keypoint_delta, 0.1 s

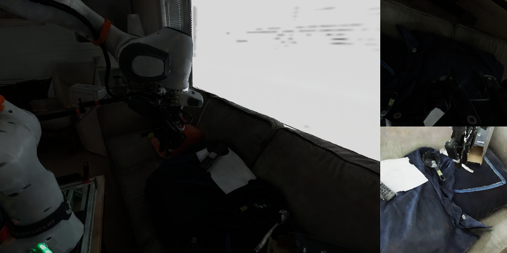R -84 333 497, -16 99 0, -73 -12 68, 28. Camera 738, -1 45 90, 100 2 0

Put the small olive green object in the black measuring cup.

R514535489513501498500502497
